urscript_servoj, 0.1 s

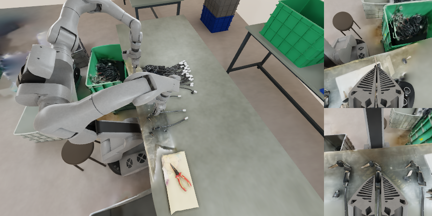R joints 37 3 -152 -69 31 43 44, 401 -12 26, -27 3 -96, 10 99 0, 19. L joints -62 62 159 -102 53 -66 -20, 330 399 70, -17 4 -98, 26 97 0, 1. Camera 302 -506 949, 15 49 -86, 96 -29 1
servoj([0.6509, 0.0500, -2.6569, -1.2017, 0.5496, 0.7560, 0.7690]) # right
rq_move(215) # right
servoj([-1.0802, 1.0846, 2.7721, -1.7852, 0.9177, -1.1471, -0.3475]) # left
rq_move(254) # left

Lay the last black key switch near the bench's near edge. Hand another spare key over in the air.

servoj([0.6496, 0.0493, -2.6590, -1.2037, 0.5443, 0.7527, 0.7687]) # right
rq_move(255) # right
rq_move(255) # left
